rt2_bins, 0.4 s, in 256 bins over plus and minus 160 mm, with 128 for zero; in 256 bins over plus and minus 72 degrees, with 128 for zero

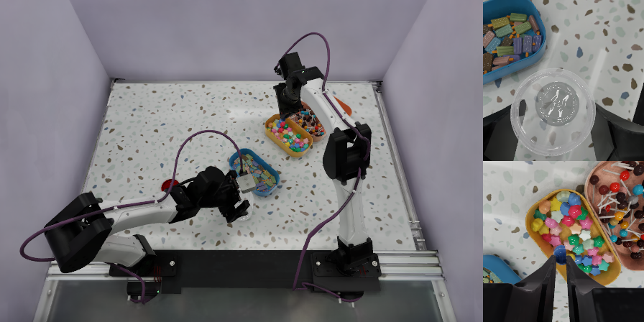R 488 -137 123, 40 12 -91, 20 -98 -4, 11. L 177 10 84, 28 -76 -59, -93 -36 3, 71. Camera -170 11 974, 48 0 -88, 0 -100 0

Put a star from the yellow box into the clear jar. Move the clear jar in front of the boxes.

0 81 148 141 127 131 136 255 124 138 134 128 128 128 1
